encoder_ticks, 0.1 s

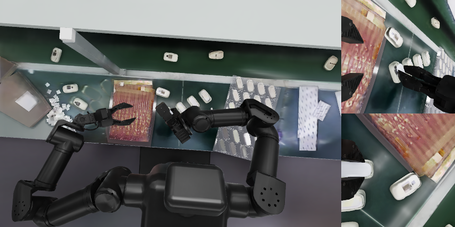R joints -58 -23 86 -122 -126 34 -83, 259 70 47, 24 21 -95, 67 -75 1, 28. L joints 73 59 48 -128 32 4 -52, 248 264 89, 24 -73 -65, -95 -31 0, 56. Camera 265 67 1007, -1 0 -100, 7 -100 0
1386,1786,3031,659,609,2439,1100,28,2884,2725,2594,589,2410,2091,1452,56

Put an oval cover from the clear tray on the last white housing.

1368,1784,3062,662,618,2416,1124,15,2884,2724,2594,589,2410,2091,1452,57
